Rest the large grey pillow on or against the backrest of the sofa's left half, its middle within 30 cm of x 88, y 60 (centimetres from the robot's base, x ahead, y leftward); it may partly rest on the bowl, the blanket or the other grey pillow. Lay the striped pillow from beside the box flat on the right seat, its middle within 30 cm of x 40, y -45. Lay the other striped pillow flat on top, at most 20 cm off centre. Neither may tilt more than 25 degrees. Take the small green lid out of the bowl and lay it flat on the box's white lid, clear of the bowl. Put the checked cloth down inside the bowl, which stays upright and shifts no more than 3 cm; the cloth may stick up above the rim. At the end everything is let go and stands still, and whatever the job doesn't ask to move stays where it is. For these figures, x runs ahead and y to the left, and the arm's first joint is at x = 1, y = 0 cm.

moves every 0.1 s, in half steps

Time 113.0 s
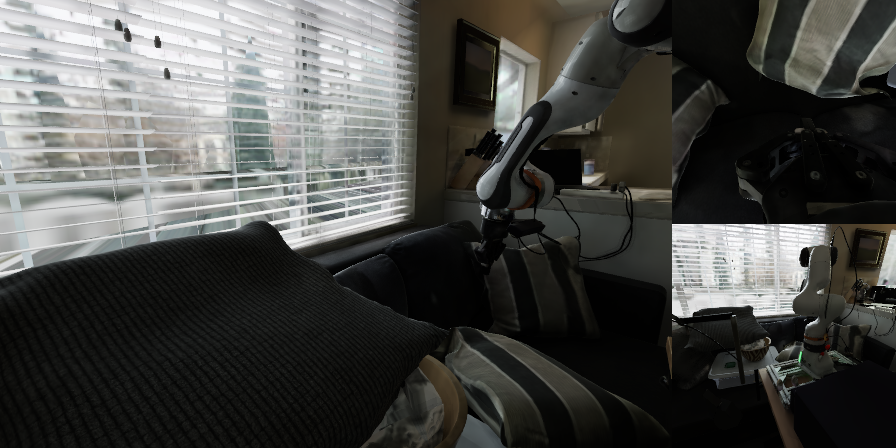C512 R608590483492599510417499444000e636448395

R456510436498492499500
R457508430500492500500
R458504428502492501500
R455502420502490501500
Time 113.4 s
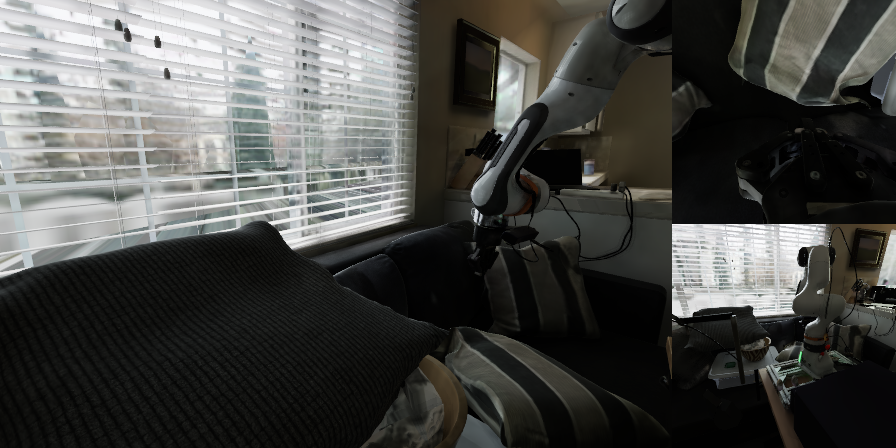C512 R599594474491599507420497440000e634448394

R465496431504492500500
R464494429504492500500
R461494425504492500500
R457496416502490501500
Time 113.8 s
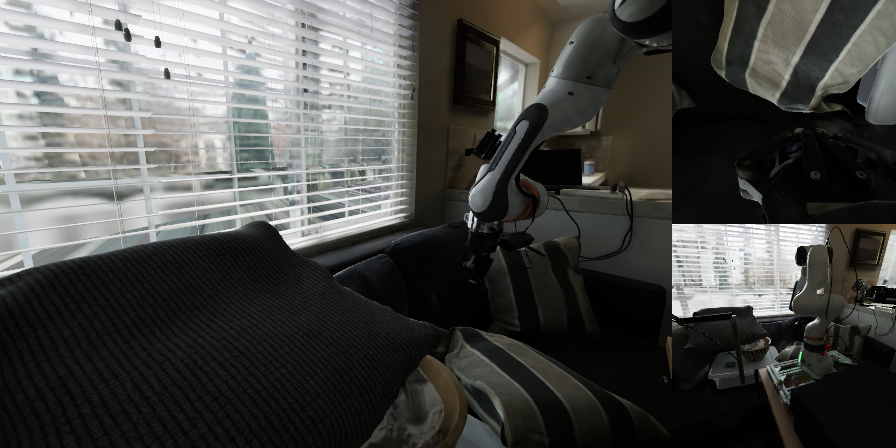C512 R592596465491599505423496436000e631447392

R467494430502492501500
R466494430502492501500
R466494430504492502500
R458496422504492502500
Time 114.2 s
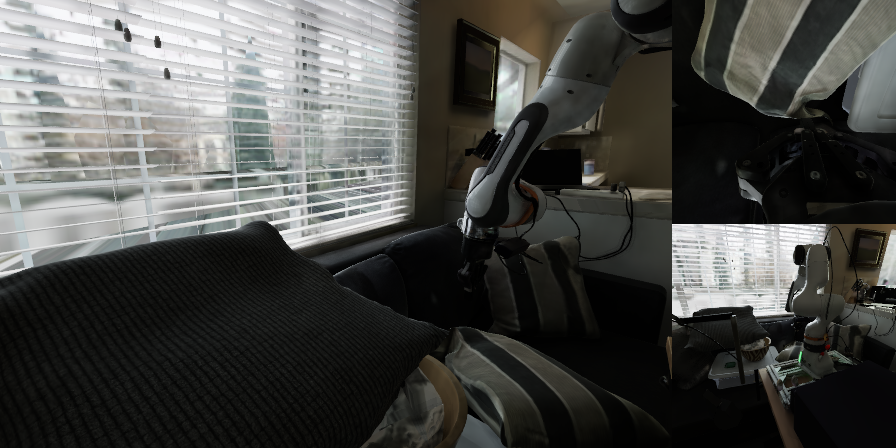C512 R584597456490599503427495432000e628446390

R468494433504494500500
R465498431504494500500
R463502430504492500500
R459506424504492502500
